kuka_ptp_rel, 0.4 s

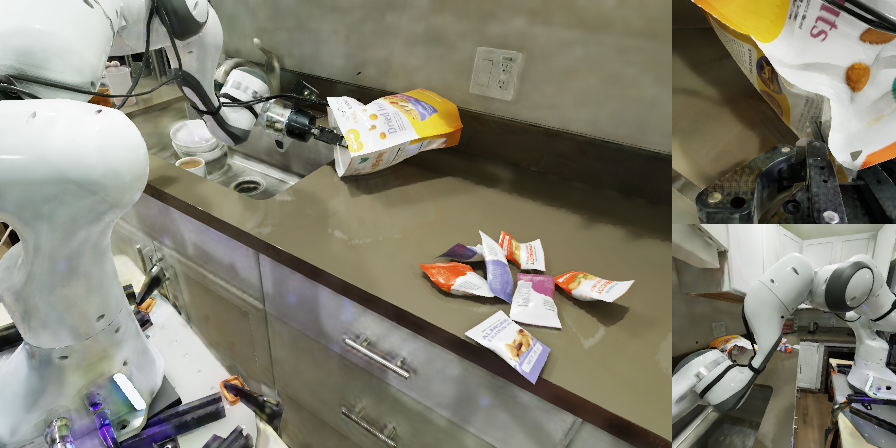R joints 48 61 -14 -76 -62 98 -71, 669 201 52, 45 -87 -21, -75 -49 45, 5. Camera -18 -462 493, 56 59 -58, 73 -69 1

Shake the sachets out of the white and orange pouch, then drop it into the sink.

PTP_REL {A1 0.85, A2 1.95, A3 -1.08, A4 0.62, A5 -2.93, A6 0.31, A7 -2.40}
GRIP(0.0)
